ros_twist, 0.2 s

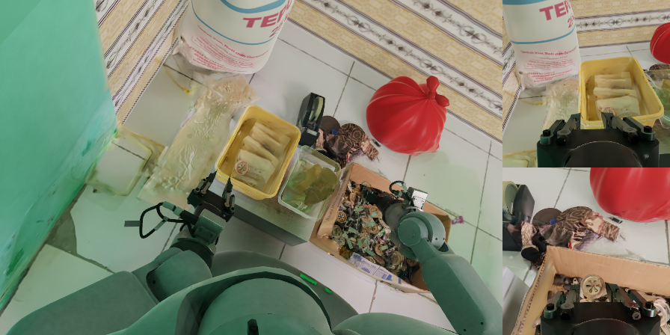R 552 -65 89, 55 20 -81, 34 -94 0, 37. L 266 308 263, 81 13 -57, 11 -99 -6, 30. Camera -8 312 1034, 39 -6 -92, 50 -83 26

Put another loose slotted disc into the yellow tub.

right_twist: {linear: {x: -0.051, y: 0.003, z: 0.203}, angular: {x: 0.07, y: -0.16, z: 0.45}}
right_gripper: {position: 0.000}
left_twist: {linear: {x: 0.000, y: 0.000, z: 0.000}, angular: {x: 0.00, y: 0.00, z: 0.00}}
left_gripper: {position: 0.031}
